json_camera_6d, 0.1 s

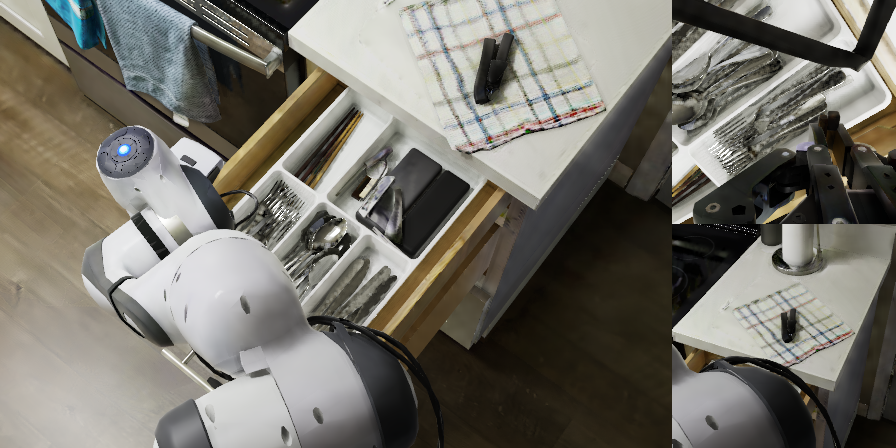R -191 36 1417, 12 35 93, -97 24 4, 13. Camera 1296, 0 -43 -90
{"arm": {"position": [-0.191, 0.036, 1.417], "rotation": [0.214, 0.904, -0.369, -0.969, 0.244, 0.037], "gripper": 0.013}}

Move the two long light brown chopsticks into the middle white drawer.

{"arm": {"position": [-0.206, 0.064, 1.401], "rotation": [0.342, 0.886, -0.311, -0.921, 0.382, 0.074], "gripper": 0.000}}
